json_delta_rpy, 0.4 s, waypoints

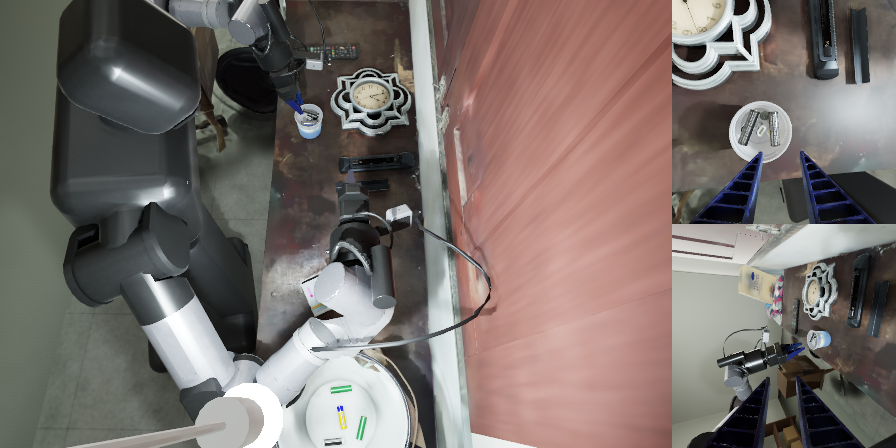R 361 -77 349, 24 90 -36, 0 -37 -93, 28. L 303 284 131, 33 -26 -91, -18 -96 21, 39. Camera 251 -472 1117, 7 37 -93, 98 -19 0

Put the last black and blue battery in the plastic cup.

{"right": {"position": {"x": 0.1, "y": 0.0, "z": 0.0}, "grip": 0.28}, "left": {"position": {"x": 1.2, "y": 0.1, "z": 33.2}, "rotation": {"roll": 0.0, "pitch": -0.6, "yaw": -0.2}, "grip": 0.55}}
